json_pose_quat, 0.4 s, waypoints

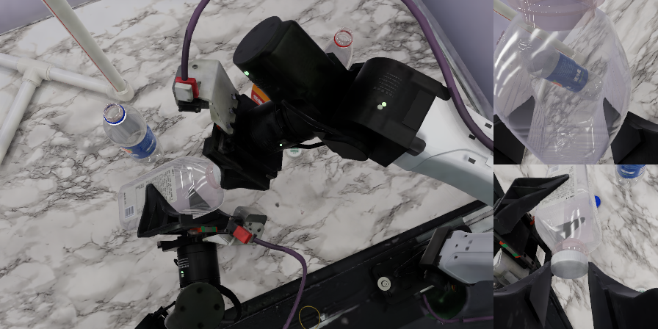R 259 -30 247, 18 71 -68, 82 -49 -30, 39. L 276 55 156, 96 -27 -7, -23 -64 -73, 77. Camera 135 -3 777, 22 -10 -97, -41 -91 0
{"right": {"position": [0.259, -0.030, 0.247], "rotation": [0.306, -0.825, -0.401, -0.257], "gripper": 0.039}, "left": {"position": [0.276, 0.055, 0.156], "rotation": [0.185, -0.622, 0.383, -0.657], "gripper": 0.077}}

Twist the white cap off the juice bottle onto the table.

{"right": {"position": [0.246, -0.039, 0.258], "rotation": [0.146, -0.530, -0.747, -0.374], "gripper": 0.000}, "left": {"position": [0.276, 0.053, 0.159], "rotation": [0.177, -0.619, 0.386, -0.661], "gripper": 0.036}}
